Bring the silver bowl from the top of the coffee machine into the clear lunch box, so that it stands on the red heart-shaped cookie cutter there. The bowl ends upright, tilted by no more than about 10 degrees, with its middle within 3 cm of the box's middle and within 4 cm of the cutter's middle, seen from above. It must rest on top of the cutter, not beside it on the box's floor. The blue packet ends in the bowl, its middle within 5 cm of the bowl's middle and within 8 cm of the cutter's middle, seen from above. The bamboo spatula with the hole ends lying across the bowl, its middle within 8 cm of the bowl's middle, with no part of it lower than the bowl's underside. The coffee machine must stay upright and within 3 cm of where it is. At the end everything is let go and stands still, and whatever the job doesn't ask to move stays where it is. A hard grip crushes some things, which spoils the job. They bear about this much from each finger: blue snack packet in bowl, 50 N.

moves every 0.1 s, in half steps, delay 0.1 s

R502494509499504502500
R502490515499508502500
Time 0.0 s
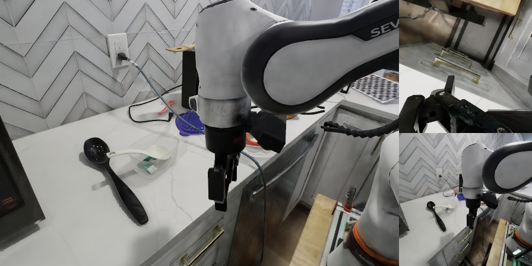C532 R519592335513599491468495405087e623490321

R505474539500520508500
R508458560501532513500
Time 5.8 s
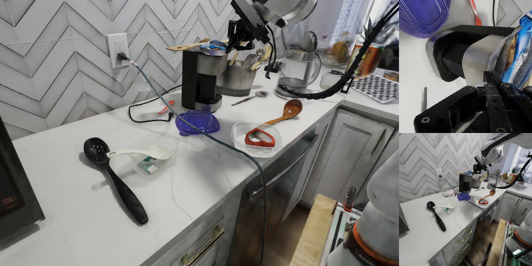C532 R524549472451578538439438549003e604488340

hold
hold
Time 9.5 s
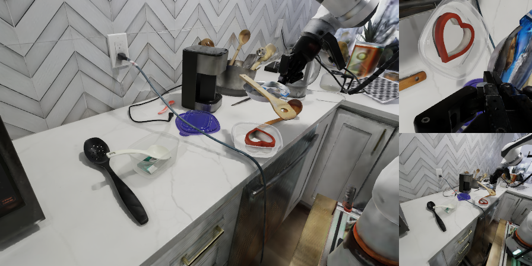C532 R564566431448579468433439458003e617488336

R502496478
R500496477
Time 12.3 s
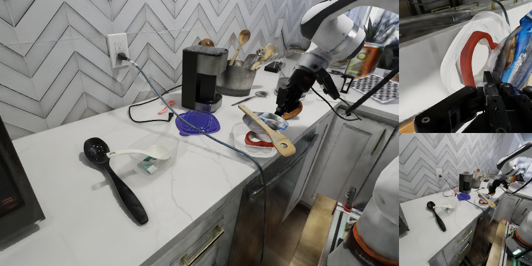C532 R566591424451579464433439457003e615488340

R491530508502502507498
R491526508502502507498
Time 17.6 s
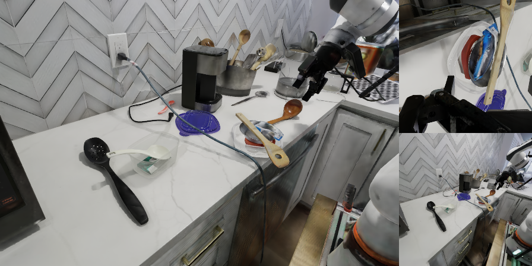C532 R581572429448578465435438457088e618488337

done
